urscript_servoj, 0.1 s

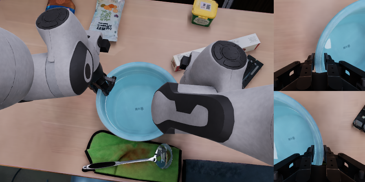R joints 41 -5 -17 -160 18 159 -33, 356 -78 109, 1 16 -99, -6 -99 -16, 20. L joints -9 -4 -3 -158 -25 152 -30, 376 154 108, -3 -19 -98, -8 -98 19, 20. Camera 60 -1 888, 39 6 -92, 15 -99 0
servoj([0.7152, -0.0907, -0.2890, -2.7936, 0.3154, 2.7720, -0.5837]) # right
rq_move(194) # right
servoj([-0.1491, -0.0741, -0.0584, -2.7560, -0.4284, 2.6551, -0.5274]) # left
rq_move(195) # left

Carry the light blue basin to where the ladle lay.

servoj([0.7315, -0.0550, -0.2371, -2.6951, 0.3191, 2.7179, -0.4999]) # right
rq_move(255) # right
servoj([-0.0828, -0.1097, -0.0062, -2.7263, -0.3462, 2.5916, -0.4961]) # left
rq_move(255) # left
